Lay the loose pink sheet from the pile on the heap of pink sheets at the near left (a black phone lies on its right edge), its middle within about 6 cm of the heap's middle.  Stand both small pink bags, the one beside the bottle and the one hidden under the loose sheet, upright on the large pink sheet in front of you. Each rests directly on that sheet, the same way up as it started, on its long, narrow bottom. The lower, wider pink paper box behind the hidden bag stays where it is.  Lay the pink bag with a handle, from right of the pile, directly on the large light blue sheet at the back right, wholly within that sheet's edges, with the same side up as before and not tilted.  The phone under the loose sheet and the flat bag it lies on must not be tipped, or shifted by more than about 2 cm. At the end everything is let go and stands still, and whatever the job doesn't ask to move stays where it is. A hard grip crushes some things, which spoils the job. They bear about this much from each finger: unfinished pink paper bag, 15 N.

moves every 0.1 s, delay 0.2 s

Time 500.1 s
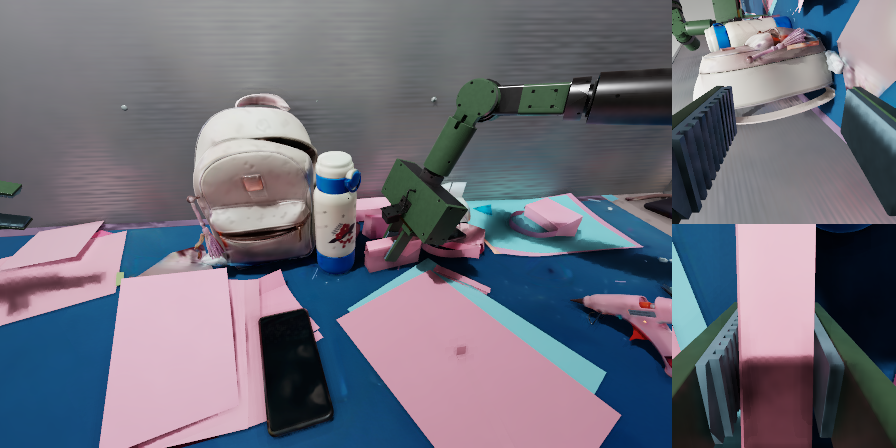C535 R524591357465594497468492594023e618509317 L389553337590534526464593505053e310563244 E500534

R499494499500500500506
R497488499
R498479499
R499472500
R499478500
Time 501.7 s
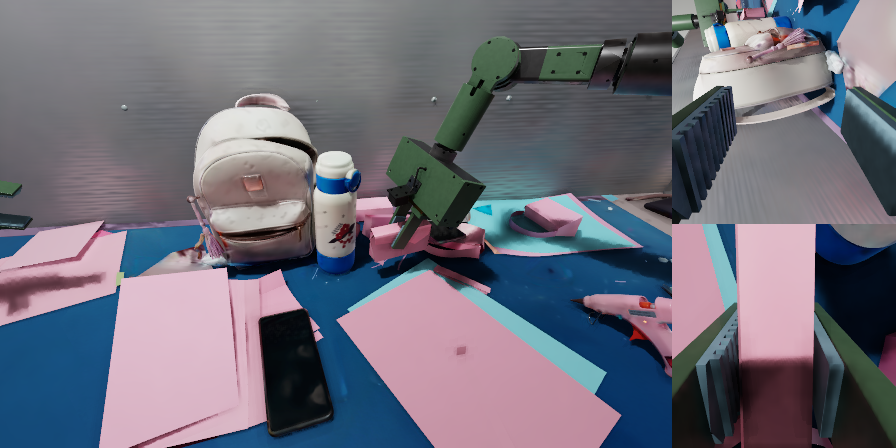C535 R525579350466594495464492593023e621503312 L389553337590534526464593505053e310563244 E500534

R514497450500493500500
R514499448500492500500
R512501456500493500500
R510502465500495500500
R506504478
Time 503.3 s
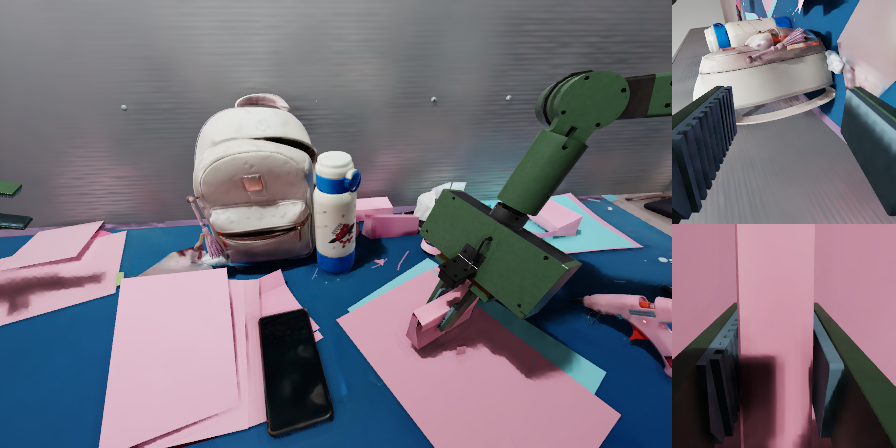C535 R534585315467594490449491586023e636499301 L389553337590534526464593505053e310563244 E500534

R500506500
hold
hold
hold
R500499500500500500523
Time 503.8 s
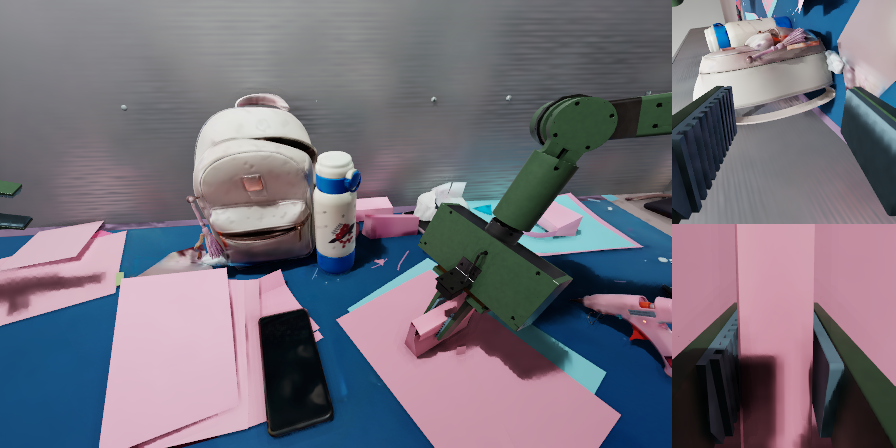C535 R535590315467594490450491586023e637501303 L389553337590534526464593505053e310563244 E500534

R500499500500500500523
R500500500500500500510
hold
hold
hold
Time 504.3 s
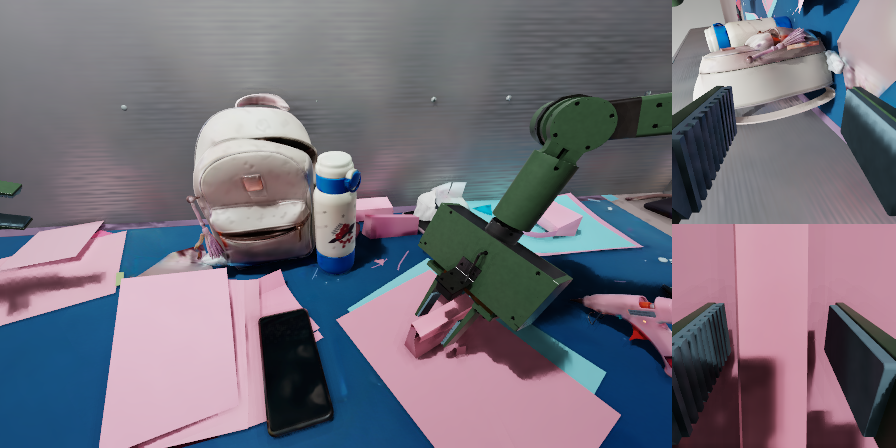C535 R535590315467594490450491586046e637501302 L389553337590534526464593505053e310563244 E500534

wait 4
R500493500
R501487500
R501475500
R501465501
R501458511500501500500
R501454520499503500500
R498472539499507500500
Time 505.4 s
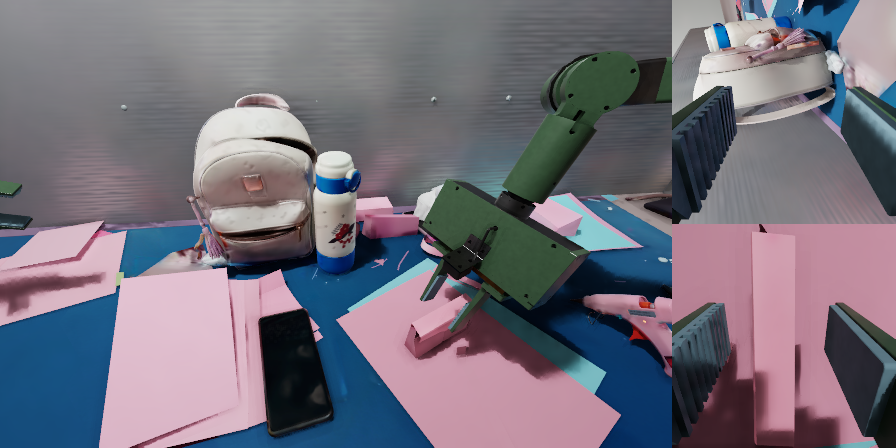C535 R535578316468594489450492586046e636498300 L389553338590534526464593505053e310563244 E500534

R496492554499511499500
R497501558498512499500
R496501559497511499500
R496502559498509499500
R495502558498508500500
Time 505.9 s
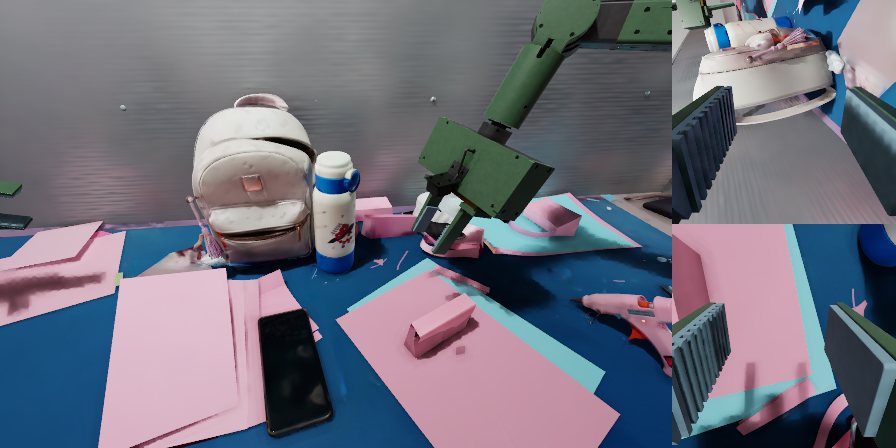C535 R534567341466594493465495594046e629498304 L389553338590534526464593505053e310563244 E500534

R495504555498507499500
R495503556499507499500
R495503547499506500500
R496503539499505500500e473518518
R498502527499503500500
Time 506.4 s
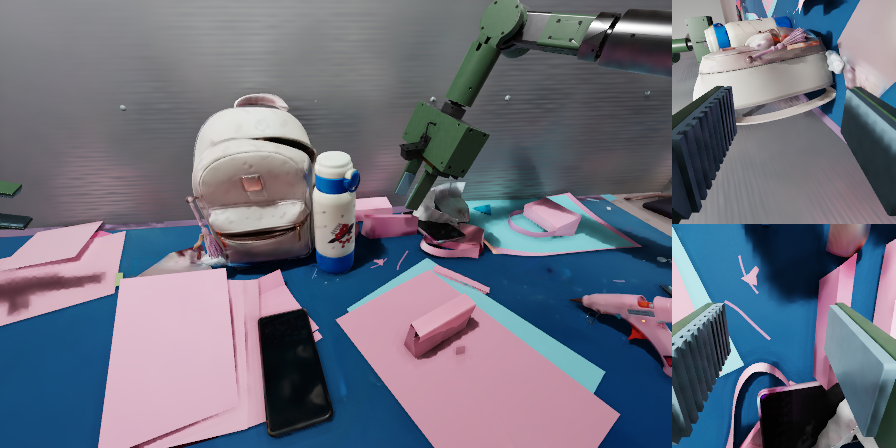C535 R531568371466594495480498598046e614506316 L389553337590534526464593505053e310563244 E500534

R498501516499502500500
R499500507
hold
hold
hold
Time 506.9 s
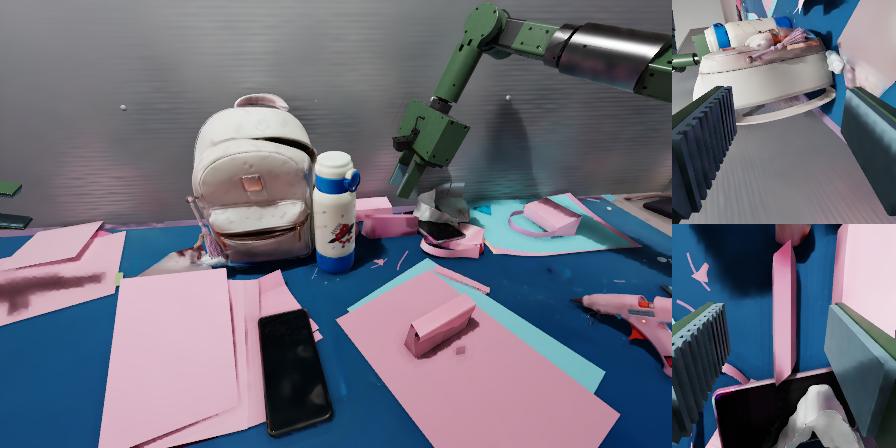C535 R531569382466594495484500599046e606511321 L389553337590534526464593505053e310563244 E500534

R499505500
R498511500
R497521501
R496529501
R497531501
R497531501
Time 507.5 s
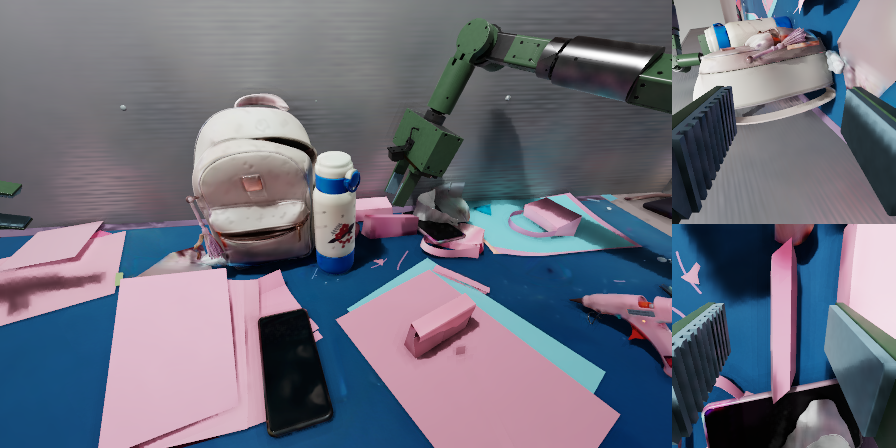C535 R529576382466594495483500599046e606513322 L389553337590534526464593505053e310563244 E500534

R498525500500500500488
R499519500500500500488
R500515500500500500486
R500512500500500500489
R500506500
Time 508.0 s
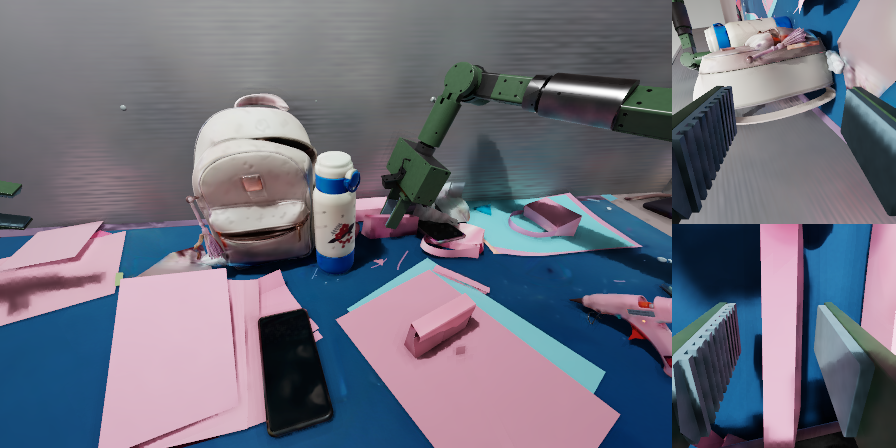C535 R527589382466594495483499598032e607518325 L389553337590534526464593505053e310563244 E500534

hold
hold
hold
R500500501500500500495
R500500501500500500495
R500500500500500500492
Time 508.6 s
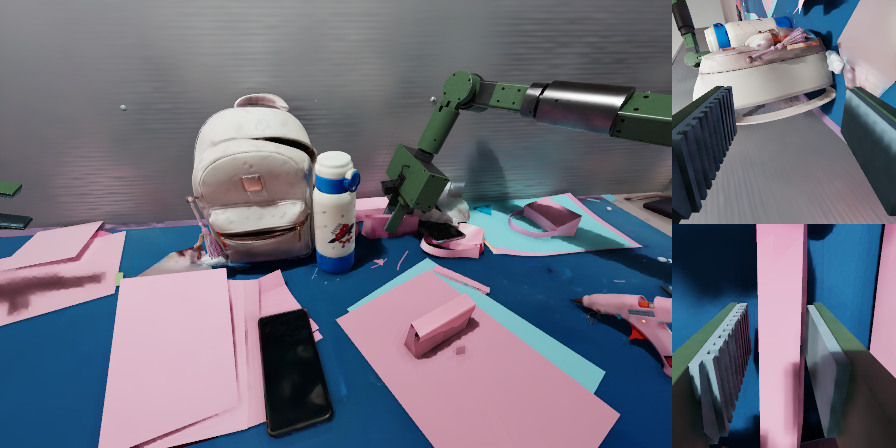C535 R527592382466594495483500598025e608520325 L389553337590534526464593505053e310563244 E500534

R500500500500500500492
R500499500500500500492
R500499500500500500493
R500500500500500500494
R500500500500500500495
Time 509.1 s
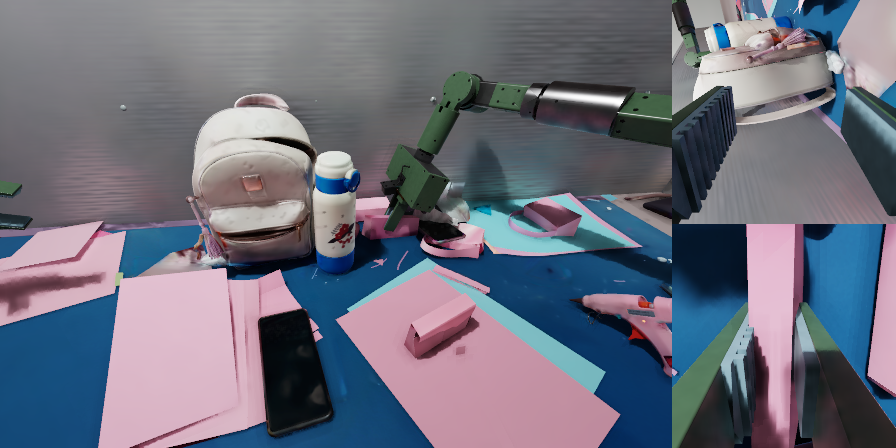C535 R527592382466594494483500598012e608520325 L389553337590534526464593505053e310563244 E500534

R500499500500500500495
R500500500500500500495
R500500500500500500506
R498494499
R496489499
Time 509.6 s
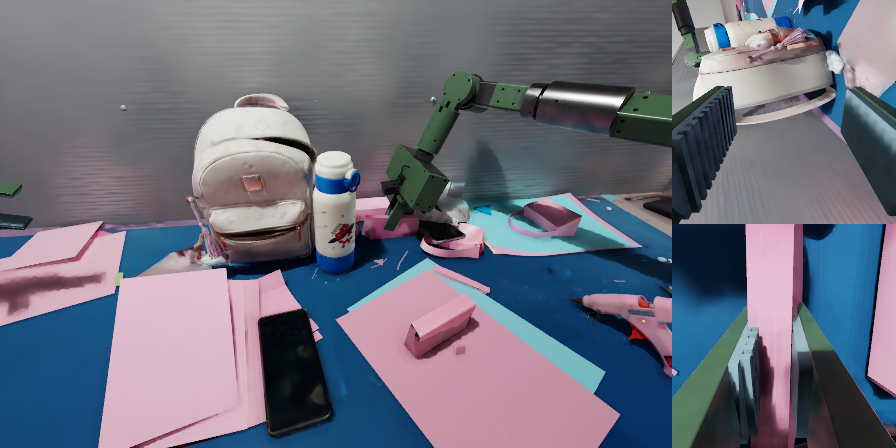C535 R527592382466594494483500598011e608519325 L389553337590534526464593505053e310563244 E500534

R496481500
R498473500
R499478500
R500486500
R500493500
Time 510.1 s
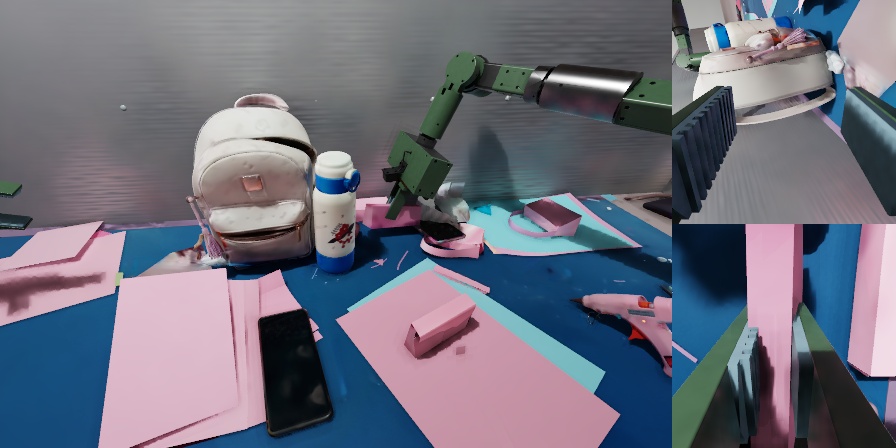C535 R527584382467594495483500599011e606517324 L389553337590534526464593505053e310563244 E500534

R500497500
hold
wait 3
R501499492500499500500
R502499485500497500500
R505497472500494500500
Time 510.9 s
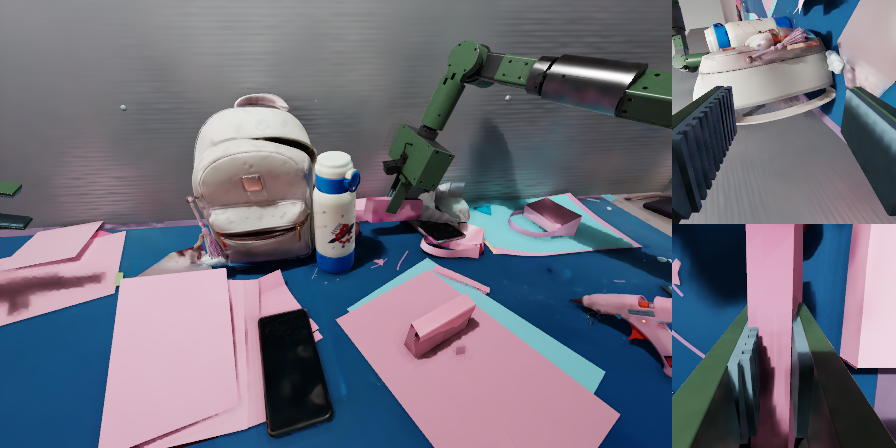C535 R527581382467594495483500599011e606515323 L389553337590534526464593505053e310563244 E500534

R506496460500492500500
R504495449500490500500
R503496439500488500500
R498498437500488500500
R493499439500488500500
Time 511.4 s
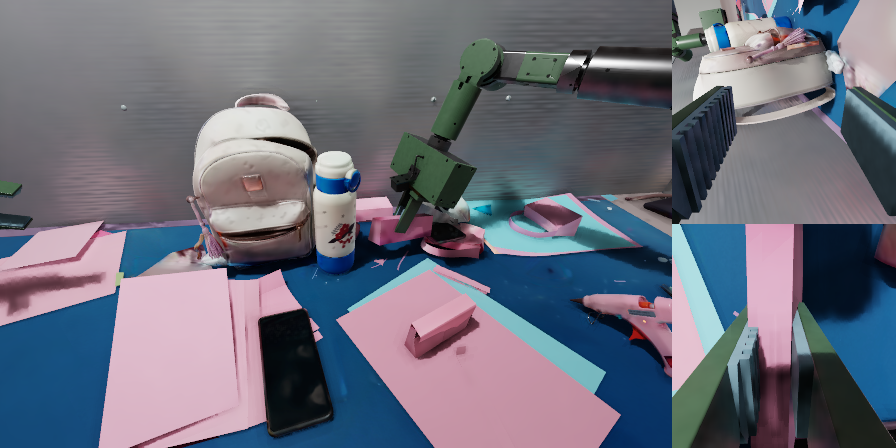C535 R529580360469594489468500595011e616509318 L389553337590534526464593505053e310563244 E500534

R492500447500488500500
R493501456500490500500
R496504471500495500500
R498506485
R500504493
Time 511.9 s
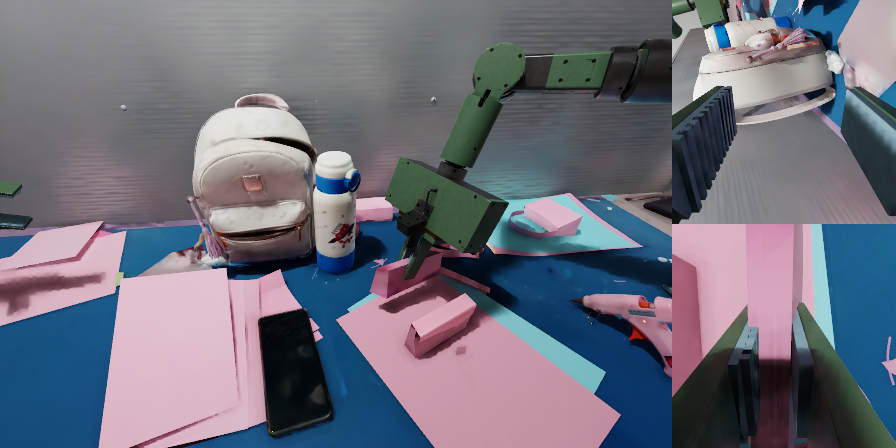C535 R526581331472594483449501586011e622504312 L389553337590534526464593505053e310563244 E500534

hold
hold
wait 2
R500506500
R500512500
R500517500
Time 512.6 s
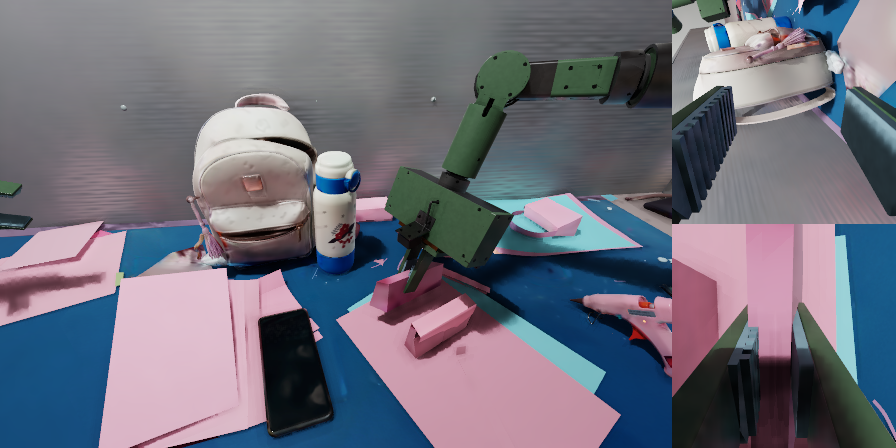C535 R525582328471594483449500586011e623504312 L389553337590534526464593505053e310563244 E500534

R500522500
R500517500
R500511500
R500505500
hold
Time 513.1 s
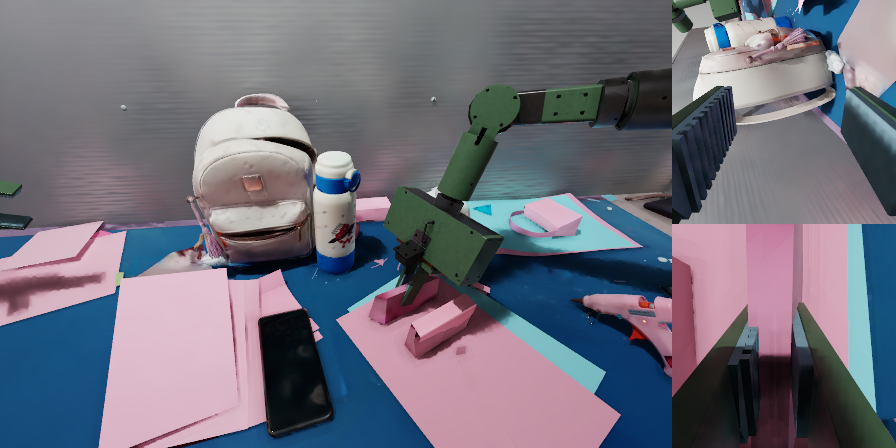C535 R525590329471594483449500586011e623506314 L389553337590534526464593505053e310563244 E500534

hold
hold
R500500500500500500524
R500500500500500500524
R500500500500500500510
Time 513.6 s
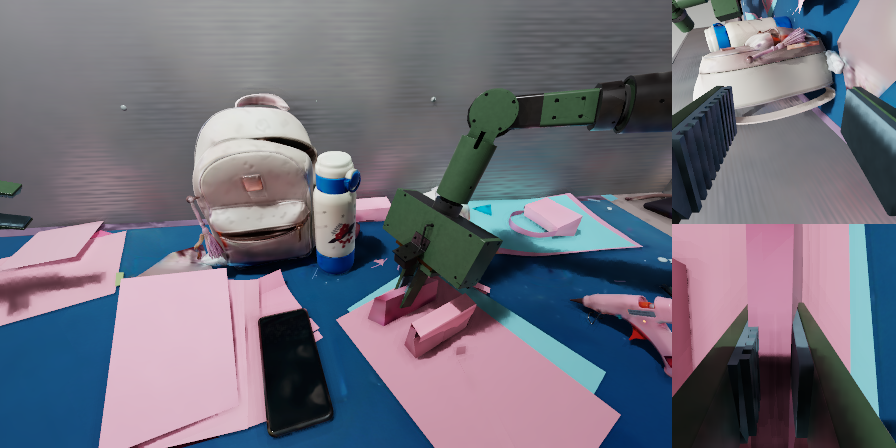C535 R525591329471594483449500586017e623507314 L389553337590534526464593505053e310563244 E500534

hold
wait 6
R500492500
R501485500
R501472501
R501460501
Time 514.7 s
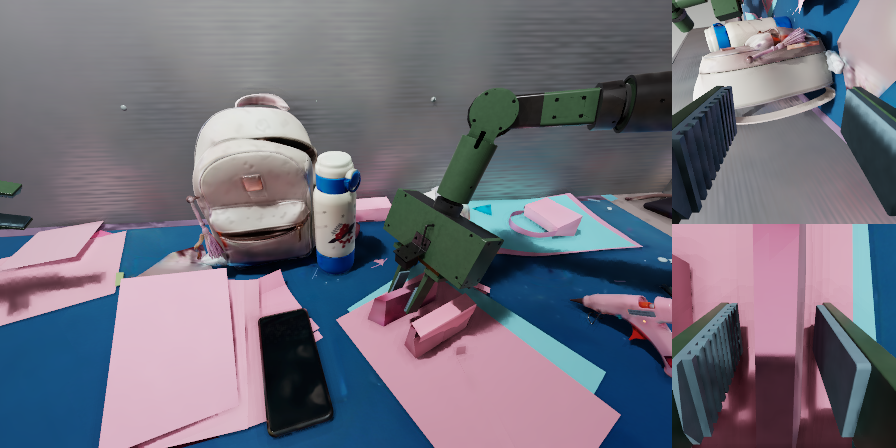C535 R526590328472594483449500586034e623506313 L389553338590534526464593505053e310563244 E500534

R509451505
R516446509
R522457514
R526469516
R521481511
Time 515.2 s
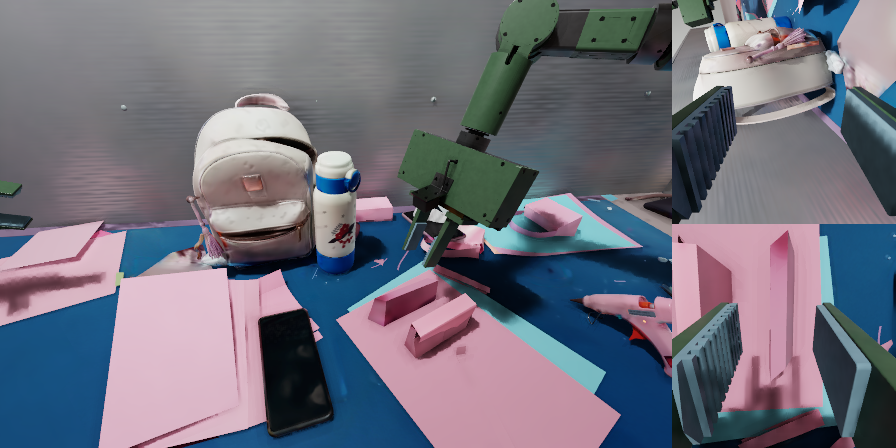C535 R530567331472594483449501586034e625500308 L389553338590534526464593505053e310563244 E500534

R513489507
R506494503
R501498501
hold
hold
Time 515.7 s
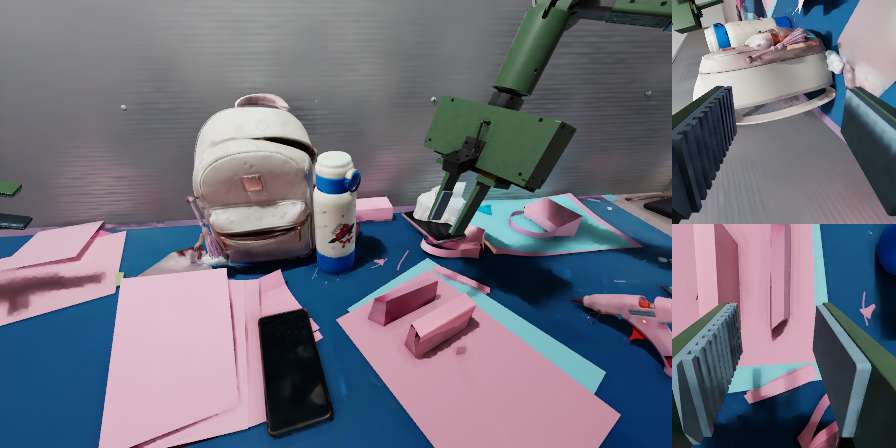C535 R538560336472594483450501586034e629499305 L389553338590534526464593505053e310563244 E500534

hold
hold
hold
hold
hold
